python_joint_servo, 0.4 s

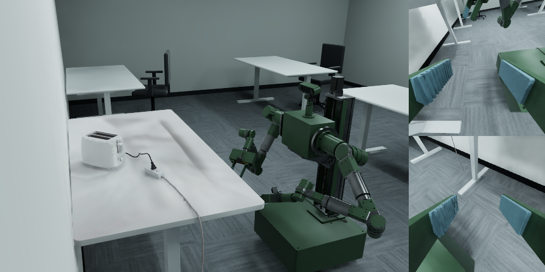R joints 119 -93 -102 -128 23 110 -7, 477 -108 -131, 59 45 -67, 61 -79 0, 63. L joints -112 -33 133 -130 -95 46 54, 447 212 -133, 5 -88 -47, -99 2 -13, 68. Torso joints 349. Base. Head 0 13. Camera 1338 1661 826, -33 -88 -34, -94 35 0
right.servo_j([2.080, -1.615, -1.788, -2.241, 0.399, 1.918, -0.119])
right.gripper.move(0.063)
left.servo_j([-1.952, -0.568, 2.325, -2.268, -1.660, 0.804, 0.940])
left.gripper.move(0.068)
torso.move(0.349)
base.move(0.000, 0.000, 0.000)
head.move(0.000, 0.234)

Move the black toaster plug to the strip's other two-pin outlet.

right.servo_j([2.084, -1.616, -1.789, -2.240, 0.399, 1.925, -0.119])
right.gripper.move(0.062)
left.servo_j([-1.955, -0.570, 2.324, -2.268, -1.659, 0.804, 0.939])
torso.move(0.375)
base.move(0.000, 0.000, -0.001)
